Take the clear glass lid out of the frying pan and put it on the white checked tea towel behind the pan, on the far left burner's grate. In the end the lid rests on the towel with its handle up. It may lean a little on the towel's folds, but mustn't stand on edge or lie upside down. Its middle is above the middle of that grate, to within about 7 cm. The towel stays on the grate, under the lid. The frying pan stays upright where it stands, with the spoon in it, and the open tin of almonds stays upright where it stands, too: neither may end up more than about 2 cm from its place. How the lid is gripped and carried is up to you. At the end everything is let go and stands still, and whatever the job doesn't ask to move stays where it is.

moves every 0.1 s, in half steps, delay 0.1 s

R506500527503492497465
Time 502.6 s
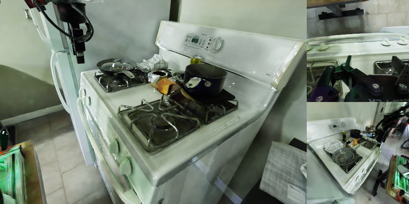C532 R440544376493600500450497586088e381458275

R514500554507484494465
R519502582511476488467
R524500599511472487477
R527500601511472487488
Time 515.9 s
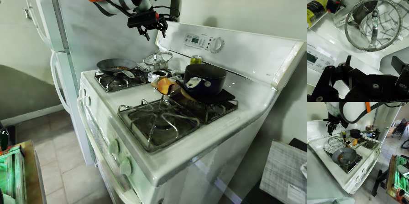C532 R508535464541581542411526537089e430476331

R474502468494496508500
R480518474494496508500
R481518478494496508500
R482512480494496508500
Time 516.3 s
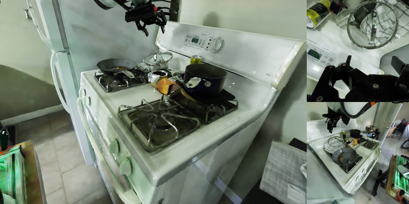C532 R507532462541582541411526537088e429473328

R484506482495496506500
R487500485
R493496490
R496498493
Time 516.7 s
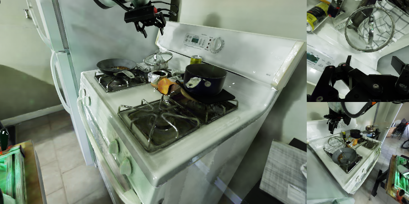C532 R505533460538583541409524535088e428472327

hold
hold
R503502503
R503500503
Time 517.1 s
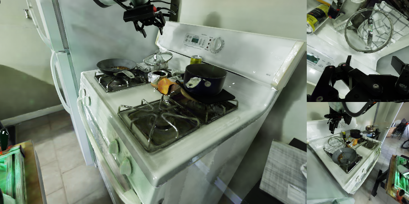C532 R504533459537584540409524535088e428472327

R503500503
R503500503
R501500504
R502500506
R502500506
R502500506
R502500506
R502500506
R502500506
R502500506
R502500506
R502500506
R502500506
R501500504
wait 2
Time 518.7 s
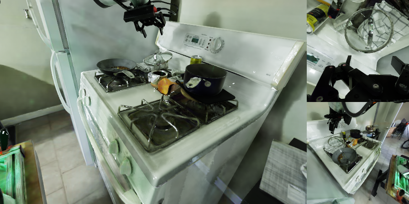C532 R505533459537584540409524535088e428472327

done
